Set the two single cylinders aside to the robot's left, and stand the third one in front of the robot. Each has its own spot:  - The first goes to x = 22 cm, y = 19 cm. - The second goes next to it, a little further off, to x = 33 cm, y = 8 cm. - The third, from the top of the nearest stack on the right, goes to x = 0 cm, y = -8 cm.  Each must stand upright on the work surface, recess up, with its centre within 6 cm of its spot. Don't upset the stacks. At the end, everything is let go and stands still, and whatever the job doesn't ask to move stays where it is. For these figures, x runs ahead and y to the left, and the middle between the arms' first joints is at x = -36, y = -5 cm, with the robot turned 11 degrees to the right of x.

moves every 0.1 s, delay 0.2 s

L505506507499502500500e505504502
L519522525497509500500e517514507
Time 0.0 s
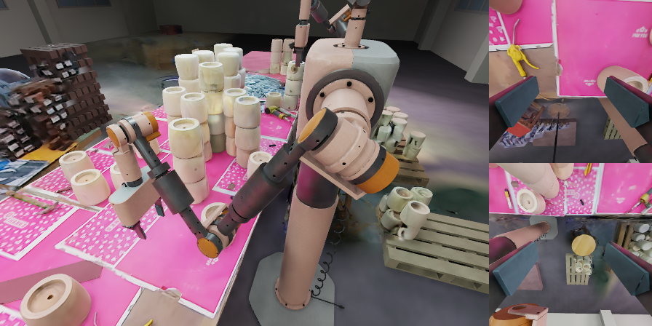C535 R565568554501600498533501595078e616532604 L431637363502600502534498594078e480625341

L537540546496517500500e533524511
L555549561498521501500e544529514
L566546565500522500500e549528515
L564535557502520499500e544522513
L545521538503514499500e530513509
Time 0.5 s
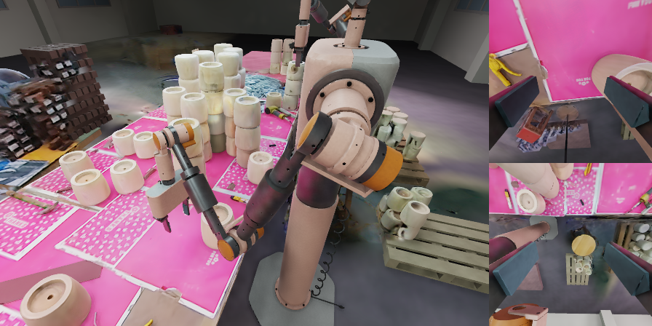C535 R565568554501600498533501594078e616532604 L447653382500600497555503584078e492633344

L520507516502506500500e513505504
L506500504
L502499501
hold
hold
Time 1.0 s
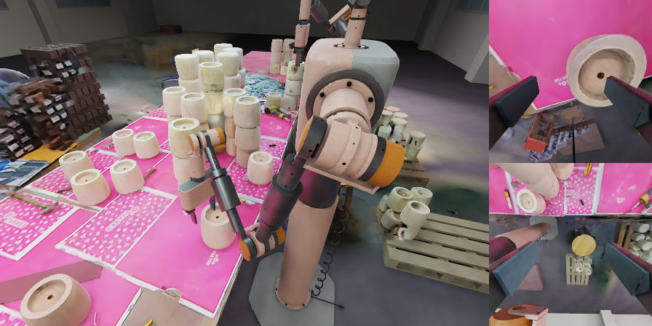C535 R565568554501600498533501595078e616532604 L461661395500600499567501574078e503638347

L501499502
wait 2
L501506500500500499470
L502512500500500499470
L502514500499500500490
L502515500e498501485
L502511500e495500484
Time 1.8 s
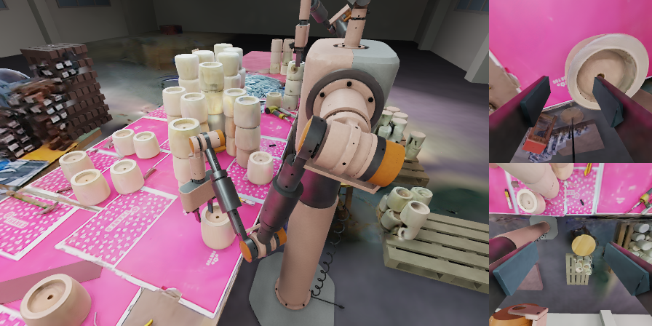C535 R565568554501600498533501595078e616532604 L462664395500600500567500574050e504639346

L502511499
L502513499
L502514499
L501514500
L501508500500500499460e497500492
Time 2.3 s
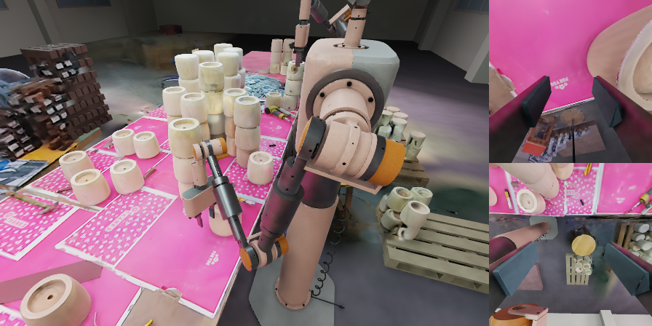C535 R565568554501600498533501595078e616532604 L463671395500600499567501574049e504640340

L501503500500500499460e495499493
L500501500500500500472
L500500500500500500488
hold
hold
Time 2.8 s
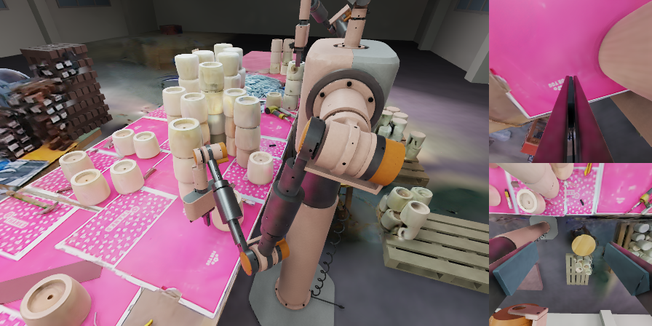C535 R565568554501600498533501595078e616532604 L463673395501600499567500574000e504640338

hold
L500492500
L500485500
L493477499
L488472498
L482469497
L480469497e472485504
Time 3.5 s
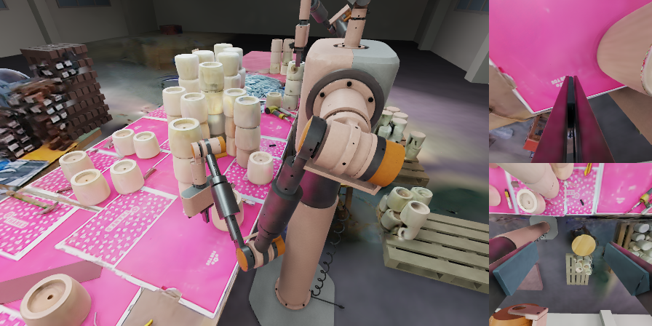C535 R565568554501600498533501595078e616532604 L462667394501600498568501574000e501638340

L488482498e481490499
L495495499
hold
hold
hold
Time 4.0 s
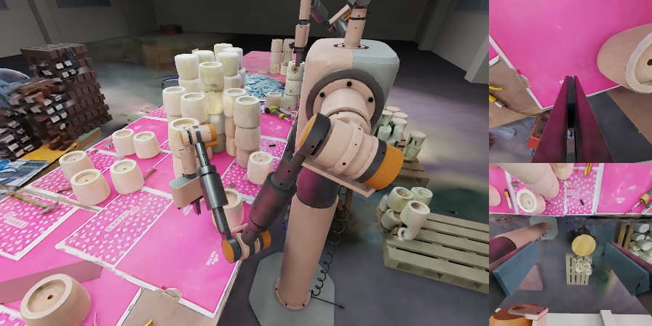C535 R565568554501600498533501595078e616532604 L456657394500600499568500574000e493634343

hold
L500500499500500500540
L500500499500500500540
L500500500500500500531
L500500500500500500509
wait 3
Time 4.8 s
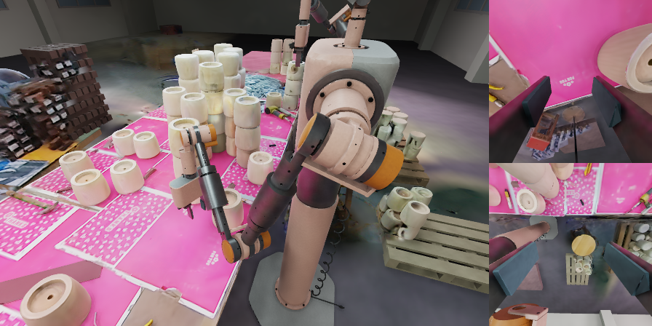C535 R565568554501600498533501595078e616532604 L456657394500600499568500574048e492634343

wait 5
L507503517500503500500e499499506
L523508552501512500500e495494520
L537512574501518501500e492491530
L534511558500515501500e493491526
L517505524499508500500e497496512
L504501505
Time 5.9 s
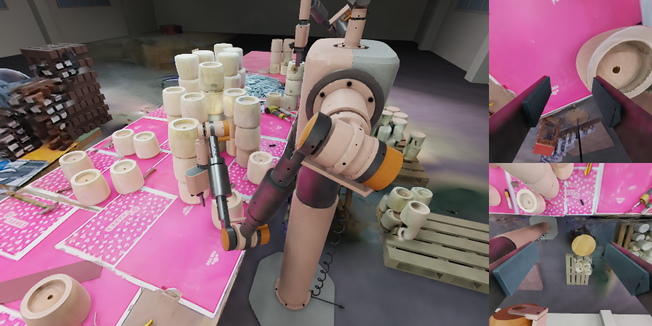C535 R565568554501600498533501595078e616532604 L466661414500600500578500562048e491632349

hold
hold
hold
L500506500
L500512501
L500514500
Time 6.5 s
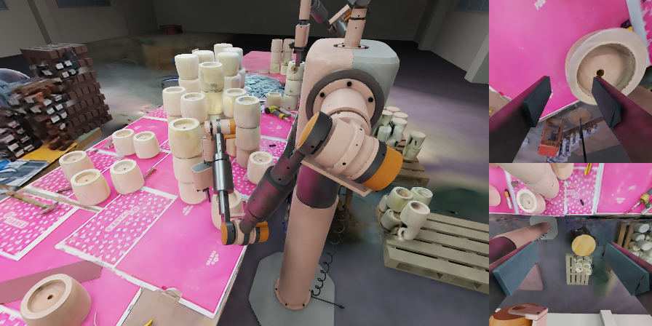C535 R565568554501600498533501595078e616532604 L469662418500600500581500559048e490631352

L501515500
L500514500e498501491
L500514500e498501491
L500515500
L501514500
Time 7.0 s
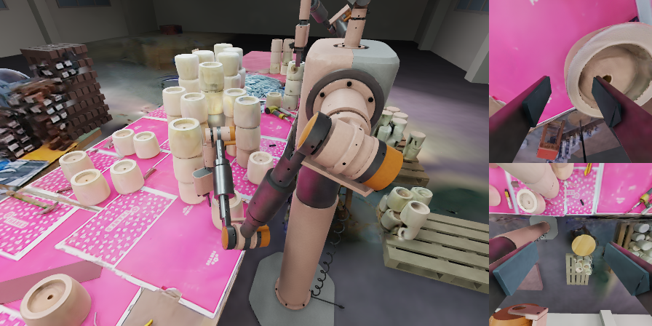C535 R565568554501600498533501595078e616532604 L469669418500600500581500559048e491632349

L501508499500500501460
L501503499500500501460
L500501500500500500472
L500500500500500500480
L500500500500500500480
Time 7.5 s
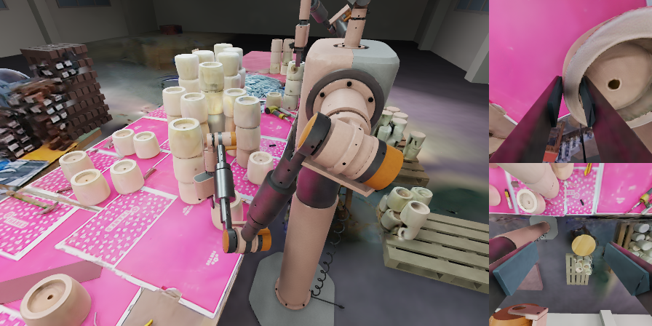C535 R565568554501600498533501595078e616532604 L469673418499600500581501559021e491633347

L500500500500500500480
L500493500
L500485500
L493477495
L486470495
L479468492
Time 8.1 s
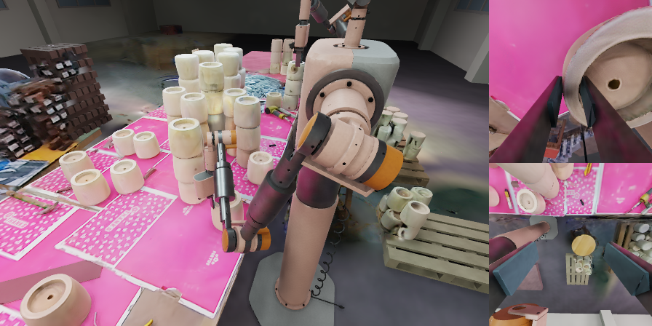C535 R565568554501600498533501595078e616532604 L469670417500600498581501559021e490632348

L477468490
L486481494e483488497
L495494499e490494496
hold
hold
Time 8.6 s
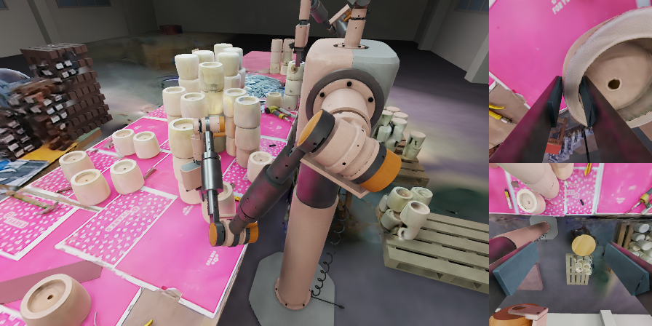C535 R565568554501600498533501595078e616532604 L461658413500600499580501560021e483627348

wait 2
L494500498500498500490e499500499
L478504488500492500490e499500494
L457508475500486500490e498500487
L441511460500480500490e497500481
L435513446500476500490e497500478
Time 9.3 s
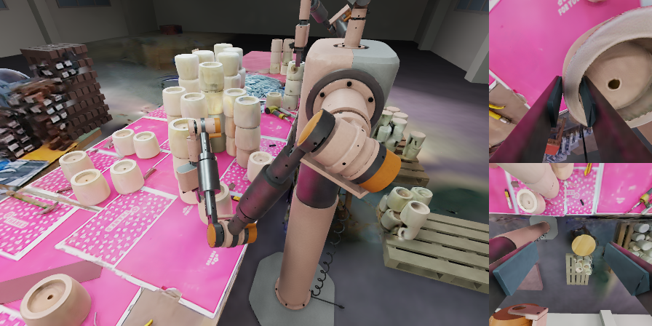C535 R565568554501600498533501595078e616532604 L455659410500600499576501564021e482626346

L434514436500475500490e498500477
L441514431500476500490e498499478
L453512433500478499490e499499480
L466509444500483499490e499499485
L481506465500490500490e500500491
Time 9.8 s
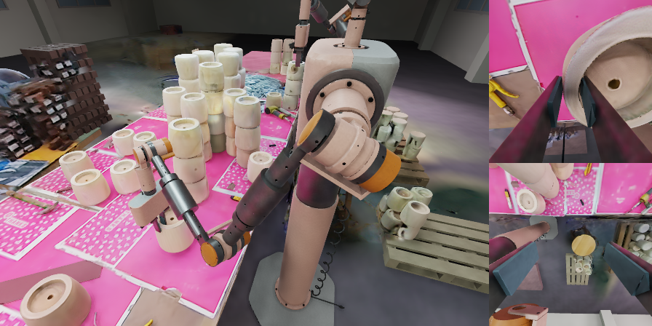C535 R565568554501600498533501595078e616532604 L423665380500600499544501590021e481626336

L493502487500496500490e500500496
L499500498
hold
hold
hold
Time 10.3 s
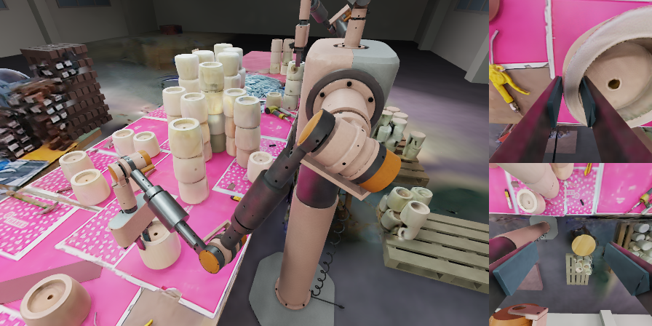C535 R565568554501600498533501595078e616532604 L416667368501600499533501595021e481626332

L499505499
L499509499
L500511500
L501512500
L501509500
L501505500
L500502500500500501519
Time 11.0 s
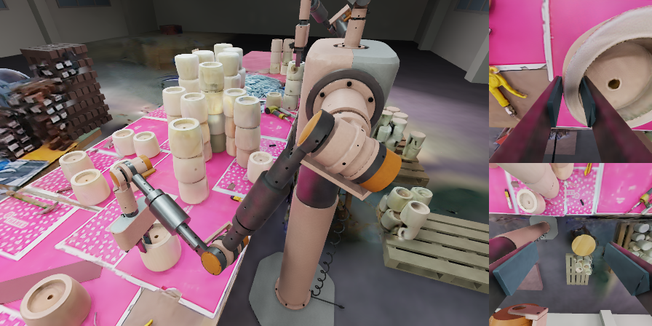C535 R565568554501600498533501595078e616532604 L416672368501600499532501595021e482627332

L500501500500500501519
L500501500500500500510
hold
hold
hold
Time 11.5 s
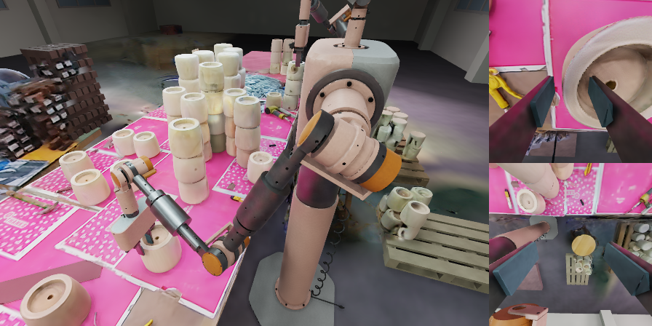C535 R565568554501600498533501595078e616532604 L416672368499600500532501595039e482627332

L501490500500500500509
L500480500500500500509
L499466500
L499456500
L498472501
L499491501
L501500500
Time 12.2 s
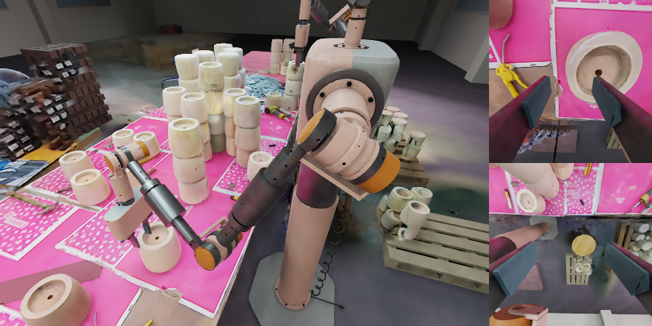C535 R565568554501600498533501595078e615531604 L415657368499600499533501594048e478624333

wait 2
R497502498501498499500e495497500
R488508493502492498500e482491500
R477518486503483496500e465484500
R469528478504475494500e447479497
R467538470504469492500e432479493
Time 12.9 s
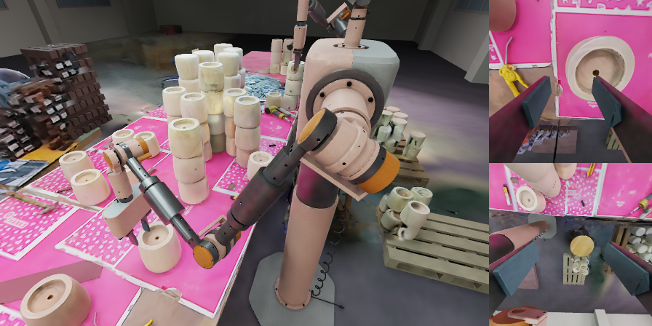C535 R561570552503600500524499597078e609529604 L415657368499600499533501594048e478623333

R469548463503464491500e420484487
R476556456502460490500e414492481
R485559451499459490500e413501474
R496559450496459490500e419511470
R505554452495462491500e428517467
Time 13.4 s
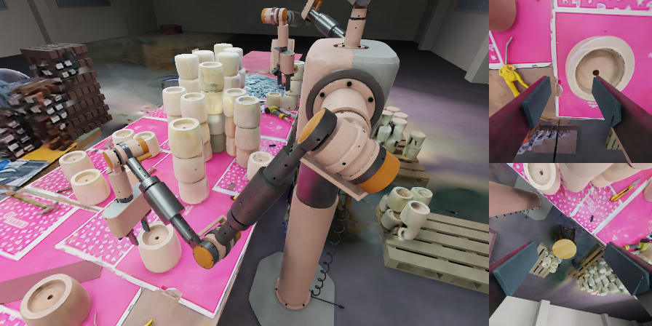C535 R545593533513599510460496591078e574522598 L415657368499600499533501594048e478623333

R511545457495468492500e440518468
R513534466495475494500e456516473
R510520480496485496500e476511484
R505508493499495498500e491505494
R501502499
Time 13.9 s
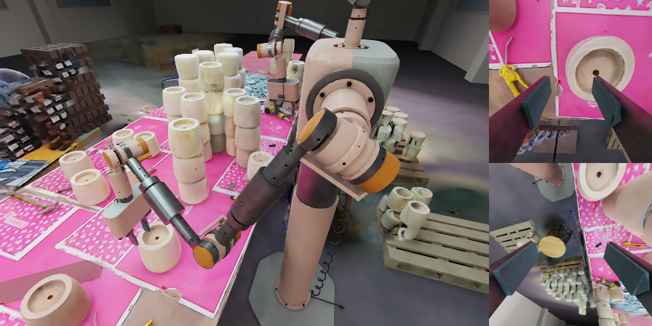C535 R548616512520597511416511553078e543528584 L415657368499600499533501594048e478623333

hold
hold
hold
R497505499499497501500e498500498
R491519497499490502500e491502492
R483537496499480504500e481505483
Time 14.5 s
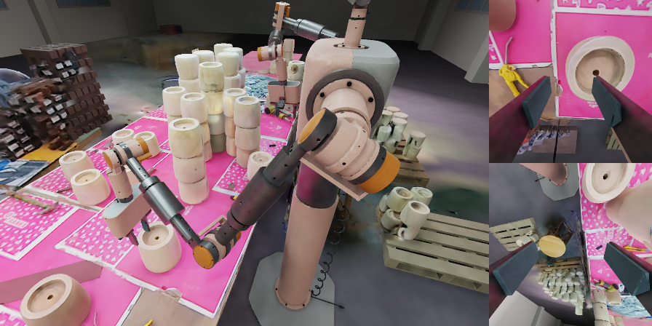C535 R548618511520597511414512550078e540530582 L415657368499600499533501594048e478623333

R478552496499471505500e474507476
R476560497500465506500e470508470
R478561498501461505500e470509467
R481558500501459504500e473510467
R485549501501461504500e478509470
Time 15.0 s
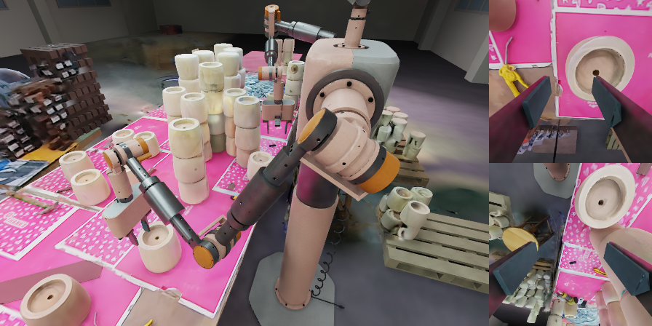C535 R537641509505599515400504502078e530532572 L415657368499600499533501594048e478623333

R490537501501468503500e483507475
R495522501501481501500e489504484
R498509501501493500500e495502493
R500502500
hold
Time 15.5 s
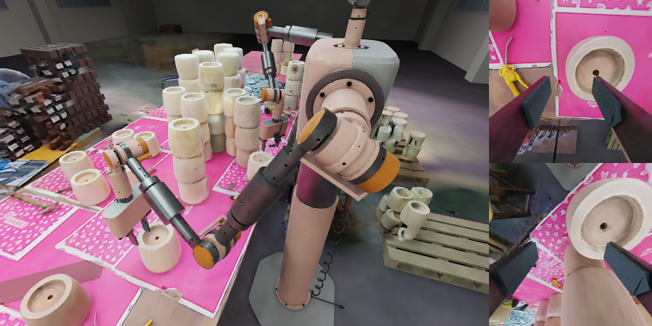C535 R531660509491598515413500450078e520536560 L415657368499600499533501594048e478623333

hold
hold
R499506499500500500470
R499512498500500500470
R500514497500500500489
R500514497
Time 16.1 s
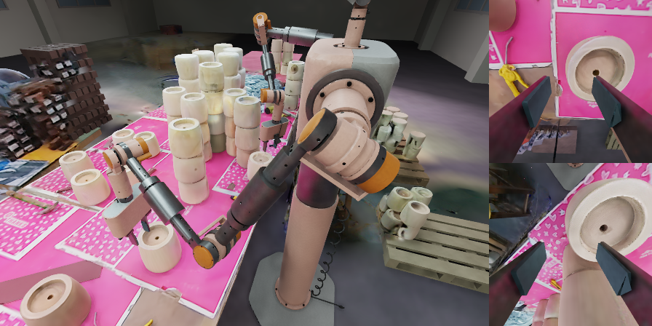C535 R531662508491598516414500449055e520538559 L415657368499600499533501594048e478623333

R500509498
R500508499
R499512498
R500514498
R500514498e496509493
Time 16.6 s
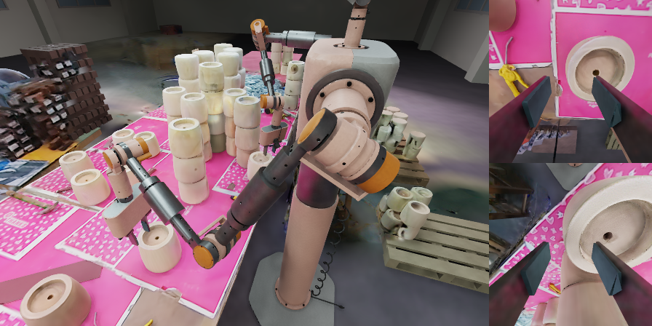C535 R531668507491598516414500449049e518543557 L415657368499600499533501594048e478623333

R500508499500500500460e497504494
R500502500500500501460
R500500500500500500472
R500501500500501500477
R499500500500501500477
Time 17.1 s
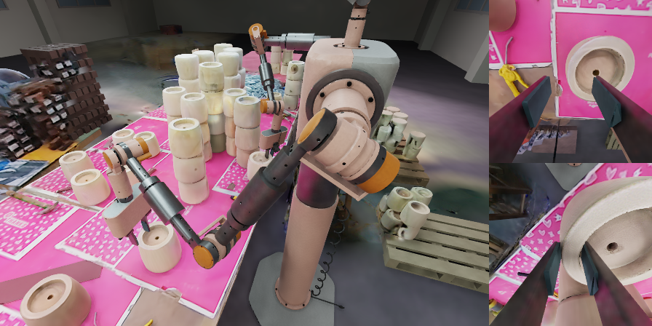C535 R531672506491598515414500449024e517546555 L415657368499600499533501594048e478623333

R500500500500500500477
R499493500
R500485500
R493475492
R485468482
R479466475
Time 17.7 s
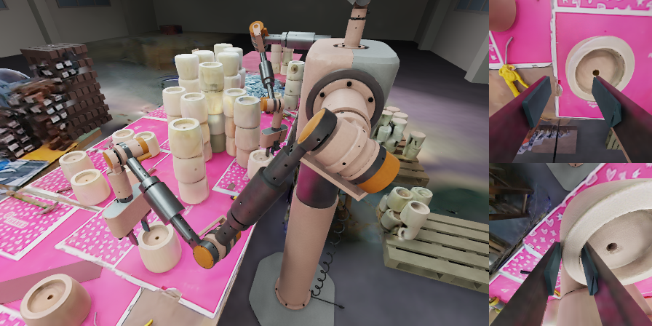C535 R531667506492598516414501449024e517542554 L415657368499600499533501594048e478623333

R478466473
R478467472
R477467472
R486480483
R495494495
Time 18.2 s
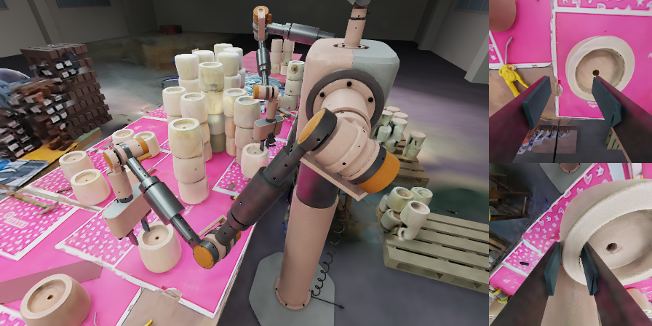C535 R521652494492598516414501449024e517531549 L415657368499600499533501594048e478623333

hold
hold
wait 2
R496501496500499500490e499502498
R487504487499495501490e495509494
R474509475499491502490e491519488
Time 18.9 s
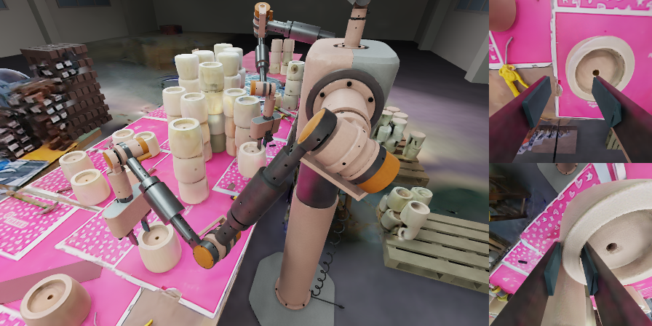C535 R519649491491598516414501449023e516530546 L415657368499600499533501594048e478623333

R464514464499487502490e488528481
R459517456499485501490e487534476
R458518452499484501490e488539473
R459519451499484501490e490541471
R463519452500485500490e493541469
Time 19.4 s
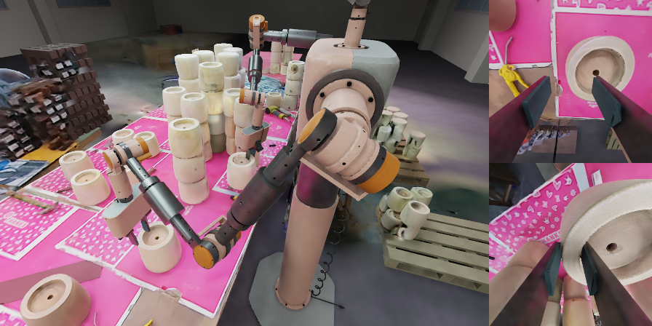C535 R502655475486598512429499430023e511542538 L415657368499600499533501594048e478623333

R469519456500486500490e495540469
R475518461500488499490e498536472
R482515469501490498490e500530475
R488512477500493498490e501522480
R494507486500497499490e501513488
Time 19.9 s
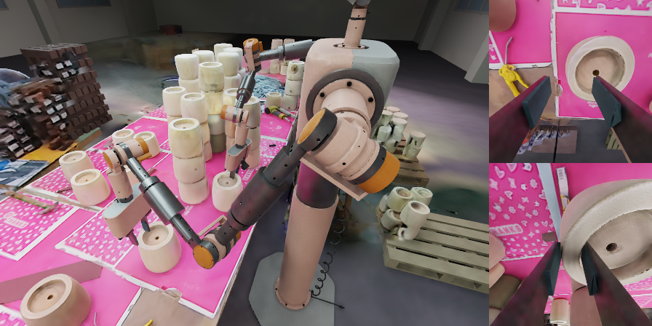C535 R485665454484598509452500412023e508561524 L415657368499600499533501594048e478623333

R498503494e501505495
R500501498
hold
hold
hold
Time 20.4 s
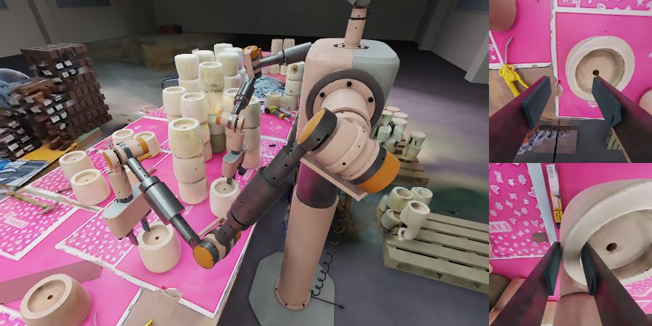C535 R483667450485598509456502410023e509567519 L415657368499600499533501595048e478623333

R500504499
R500508499
R500509500
R500509500e504522505
R500507499e505524506
R501505498
R501502499499500500516
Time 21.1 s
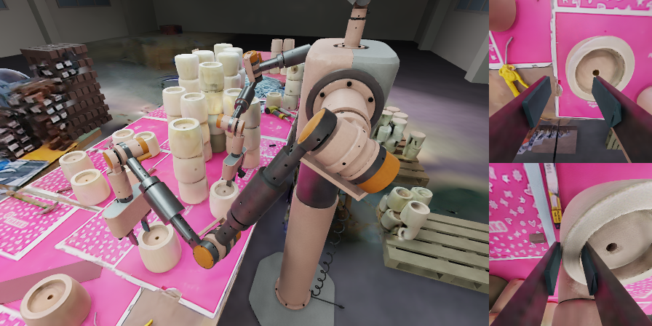C535 R482671450484598510456502410023e510571519 L415657368499600499533501595048e478623333

R500501500499499500516
R500501500500499500508
hold
hold
hold
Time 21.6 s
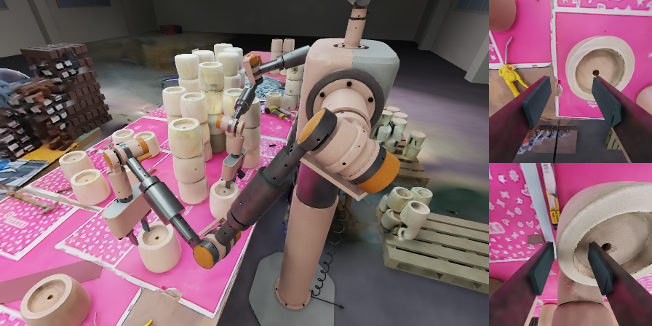C535 R482672449484598508456500410040e510574520 L415657368499600499533501595048e478623333

R501490500500500499509
R501480500500500500509
R499468504e499493511
R499461509e499491516
R498459521
R498460532500501500500
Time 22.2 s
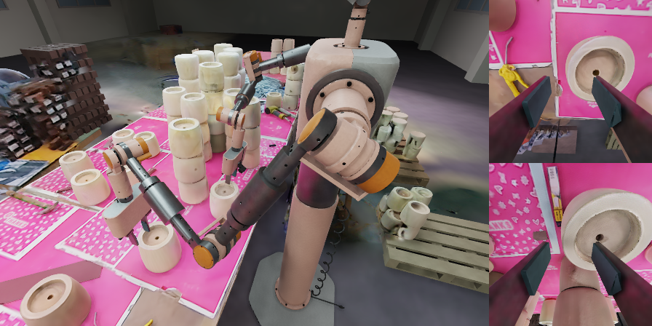C535 R483662450484598509456501410048e510570523 L415657368499600499533501595048e478623333

R499460537
R500460536
R501459535
R503458534e510478535
R505457533500501500500e511478534
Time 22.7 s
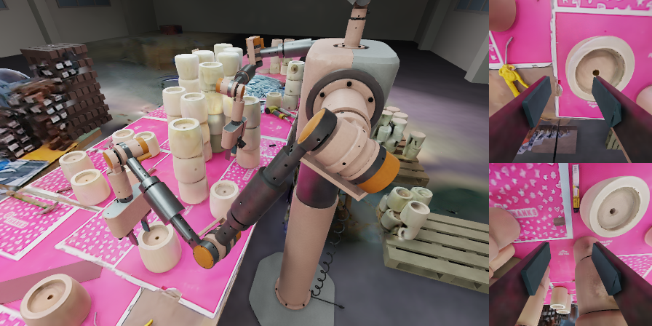C535 R483641466484598509455501410048e511559540 L415657368499600499533501595048e478623333

R507457532
R508458532
R510458532
R513458531500501501500
R514458530
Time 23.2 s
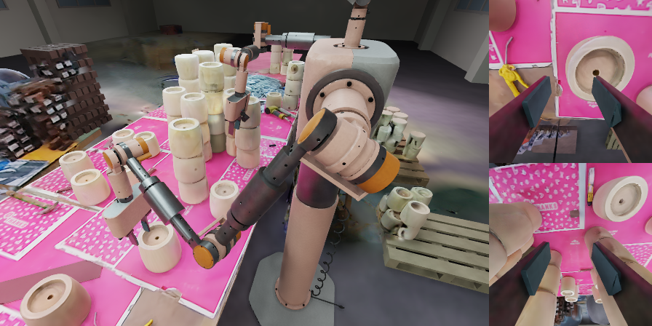C535 R487619483485599509455501411048e518546556 L415657368499600499533501595048e478623333

R513465525
R511471521
R506485512
R501496504
hold
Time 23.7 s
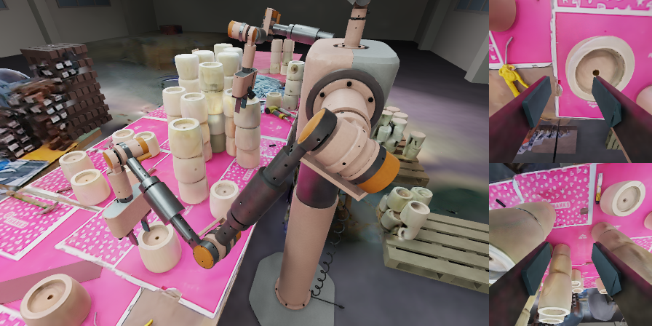C535 R493601496484598509454500411048e526536568 L415657368499600499533501595048e478623333

hold
R503499510500504499500e505501508
R510495536499514499500e521502527
R521492564499524500500e541503547
R532490580500530500500e556504556
R540491581501530500500e564504553
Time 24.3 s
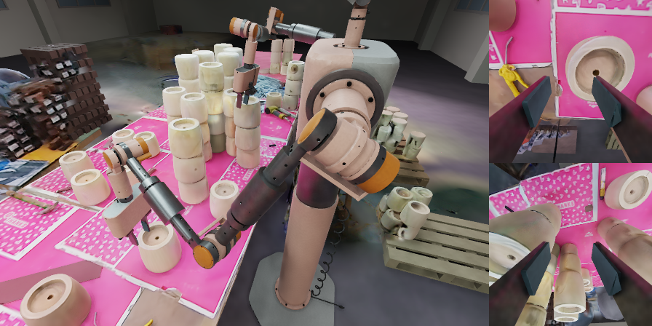C535 R497599506486599510441500419048e533536576 L415657368499600499533501595048e478623333

R539494566501526500500e559504542
R527496542500517500500e541504526
R512498517500506500500e518502510
R503500504
hold
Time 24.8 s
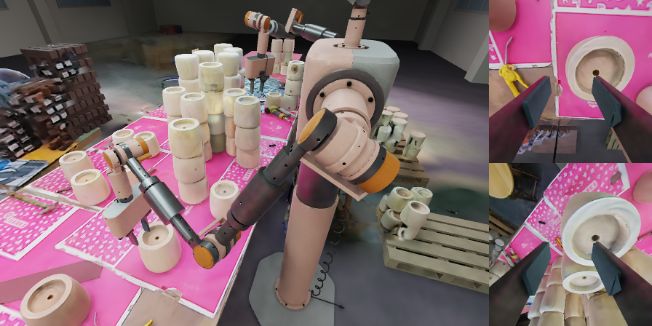C535 R513596538492598516413501450048e558538596 L415657368499600499533501595048e478623334

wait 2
L506503508499501499500e502502505
L524511531498505498500e510508517
L548519559497509498500e520515532
L569521580497511498500e530519544
L582515590499513498500e537518551
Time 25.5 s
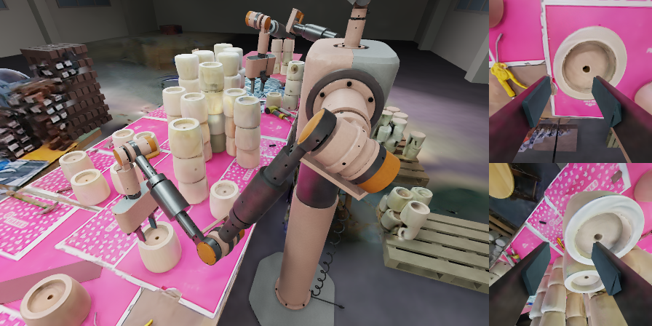C535 R514596538492598516413501451048e558538597 L425661380501600496537503593048e483626341

L587504589501513500500e540514552
L582494579503511501500e539509547
L568489563504509501500e533505538
L542490538503506501500e521502523
L517496514501503501500e509501508
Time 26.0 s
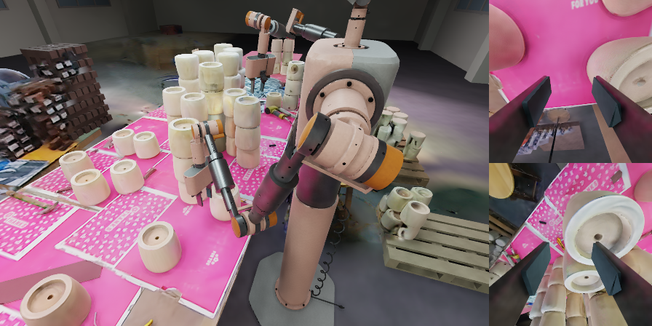C535 R514596538492598516413501451048e558538597 L462663419501600498553502585048e498633361

L503499503
hold
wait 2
L500506501
L500512503
L500514504501500499500e487499486
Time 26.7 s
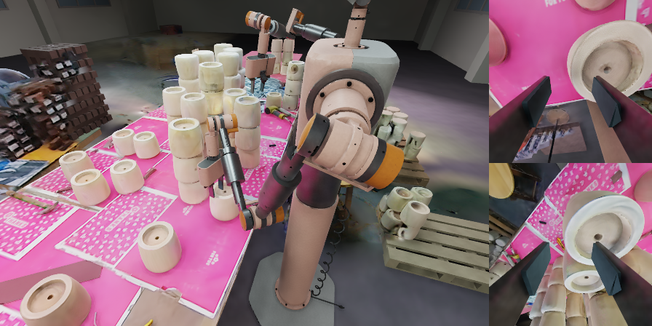C535 R514596538492598516413501451048e558538597 L470662426500600499556501583048e502633366

L499511503e481497484
L498511501
L499512502
L500514502e488498489
L500514502e485497487
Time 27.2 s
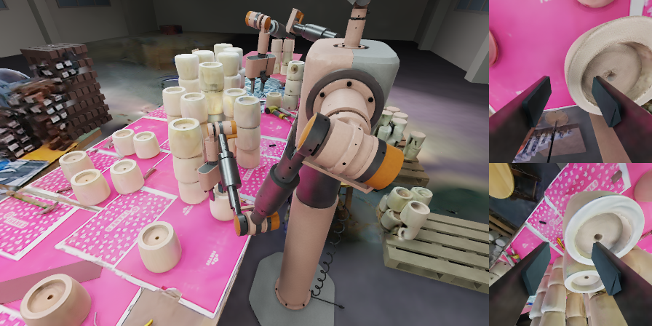C535 R514596538492598516413501451048e558538597 L469668427500600500556500583048e498633361

L498508499499501501460
L499502499499500500460
L500500500500500500472
L500500500500500500478
L500500500500500500478
